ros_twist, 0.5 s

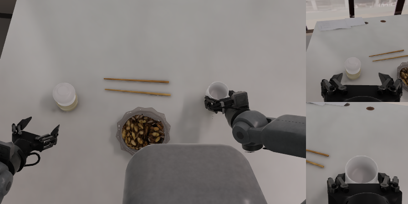R 566 -214 100, 68 17 -71, 25 -97 1, 75. L 416 325 227, 78 -23 -58, -29 -96 -1, 89. Camera -45 6 1373, 42 0 -91, -1 -100 0

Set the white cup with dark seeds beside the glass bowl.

right_twist: {linear: {x: -0.166, y: 0.109, z: -0.058}, angular: {x: 0.00, y: -0.01, z: 0.00}}
right_gripper: {position: 0.035}
left_twist: {linear: {x: 0.000, y: 0.000, z: 0.000}, angular: {x: 0.00, y: 0.00, z: 0.00}}
left_gripper: {position: 0.089}
